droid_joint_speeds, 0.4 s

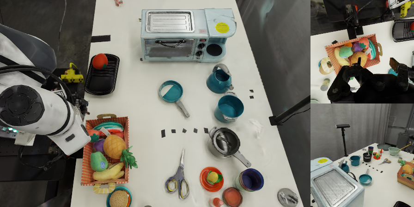R joints -7 -23 -22 -147 6 118 -18, 349 -136 281, -2 27 -96, 19 95 26, 77. Camera 567 -390 919, 2 45 -89, 100 -5 0

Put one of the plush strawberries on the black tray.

[0.06, 0.14, -0.07, -0.32, -0.02, 0.53, -0.35, 0.25]
